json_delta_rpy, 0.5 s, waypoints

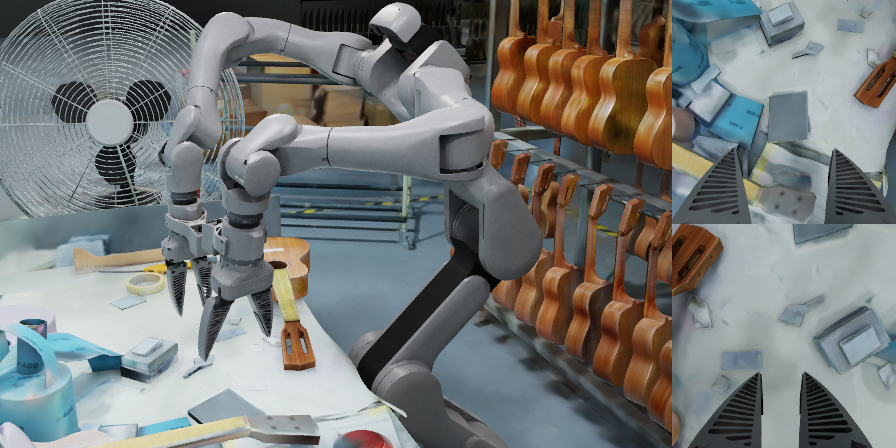R 475 -53 94, 0 0 -100, 97 22 0, 51. L 464 311 187, 6 -16 -98, -94 -34 0, 118. Base. Camera 734 1521 853, -33 -88 -34, -94 35 0

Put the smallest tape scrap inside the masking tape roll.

{"right": {"position": {"x": -50.6, "y": -36.7, "z": -9.7}, "rotation": {"roll": 0.2, "pitch": -0.6, "yaw": -16.3}, "grip": 0.41}, "left": {"position": {"x": 0.4, "y": 0.4, "z": -0.4}, "rotation": {"roll": 0.1, "pitch": 0.0, "yaw": -0.1}}, "base": {"forward": -0.2, "left": -0.1, "turn_left": -0.1}}
